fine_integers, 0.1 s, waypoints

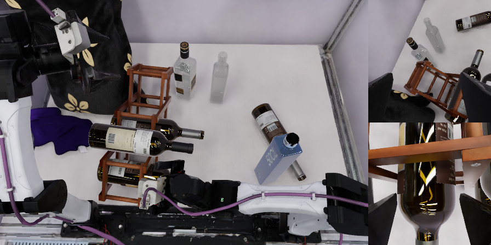R 117 89 158, 38 80 -46, 86 -12 50, 84. L 304 180 470, 41 -88 -24, -89 -32 -32, 84. Camera -120 -7 981, 45 3 -89, 2 -100 -2
11679,8870,15846,-16148,-18842,-14488,8420,30361,18014,46969,15922,-14439,15523,8404

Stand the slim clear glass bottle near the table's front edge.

10376,4254,16200,-17330,-20125,-13027,8438,30379,17997,46912,15958,-14387,15435,8438
